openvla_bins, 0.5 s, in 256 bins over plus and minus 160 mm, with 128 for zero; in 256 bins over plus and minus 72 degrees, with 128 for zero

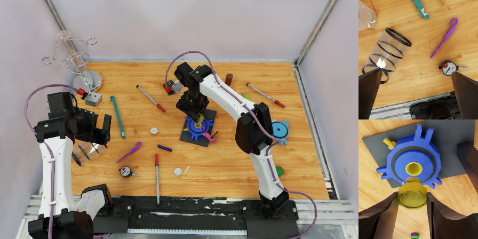R 76 -14 992, -9 44 89, 53 -74 42, 38. L -296 49 854, 18 -6 98, 96 23 -16, 93. Camera 962, -2 -50 -86

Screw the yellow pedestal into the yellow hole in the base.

125 129 136 131 125 129 0 128 128 128 128 128 128 255
